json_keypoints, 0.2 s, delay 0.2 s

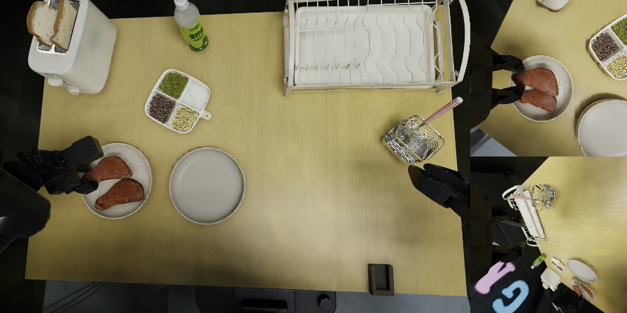R 348 -289 270, 62 44 -64, -10 86 49, 41. L 337 467 67, 0 1 -100, -89 -46 0, 32. Camera 300 1 854, 12 9 -99, 1 -100 -9
{"right": {"points": [272.7, -341.9, 346.9, 350.6, -314.9, 254.6, 344.4, -262.7, 284.5]}, "left": {"points": [337.1, 465.7, 187.3, 313.7, 455.2, 67.2, 359.7, 479.0, 67.4]}}

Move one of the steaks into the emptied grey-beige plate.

{"right": {"points": [272.7, -341.9, 346.9, 350.6, -315.2, 254.4, 344.4, -262.3, 284.8]}, "left": {"points": [343.9, 358.7, 208.5, 333.8, 356.9, 88.5, 353.6, 359.9, 88.4]}}
